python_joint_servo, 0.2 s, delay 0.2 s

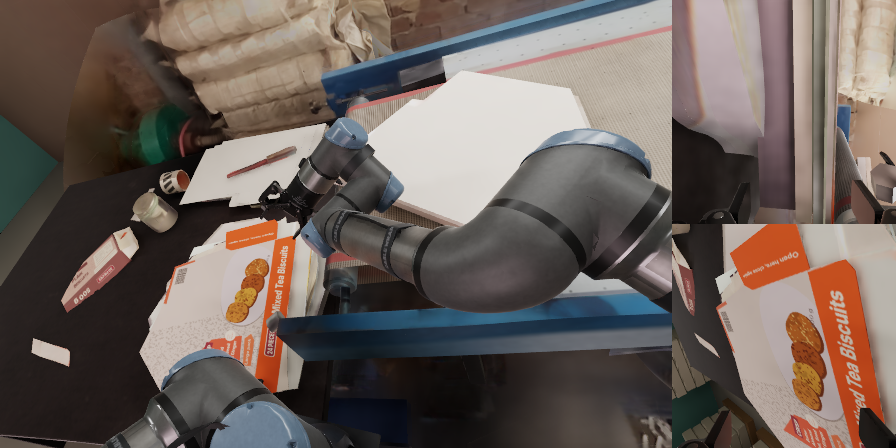R joints -31 -161 -42 -28 130 73, 461 549 247, -31 74 -59, -13 -65 -75, 88. L joints 67 -153 -147 -49 59 85, 131 544 76, 98 14 -16, 16 2 99, 71. Camera -7 5 899, 53 44 -73, 26 -90 -35
right.servo_j([-0.535, -2.816, -0.732, -0.481, 2.276, 1.272])
right.gripper.move(0.088)
left.servo_j([1.167, -2.675, -2.567, -0.859, 1.031, 1.475])
left.gripper.move(0.071)

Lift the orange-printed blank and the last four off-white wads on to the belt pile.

left.servo_j([1.138, -2.694, -2.577, -0.830, 1.005, 1.468])
left.gripper.move(0.072)
